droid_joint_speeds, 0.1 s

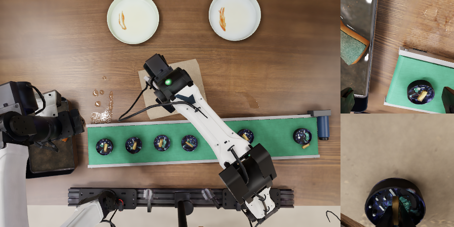R joints 38 134 109 -66 0 -14, 352 24 30, -2 -1 -100, 78 -62 -1, 7. L joints 18 91 72 -73 -1 1, 256 333 138, -1 0 -100, 31 -95 0, 82. Camera 288 32 749, 1 0 -100, 0 -100 0

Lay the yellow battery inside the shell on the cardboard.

[0.00, 0.00, 0.00, 0.00, 0.00, 0.00, 0.98, 0.00, 0.00, 0.00, 0.00, 0.00, 0.00, 0.12]
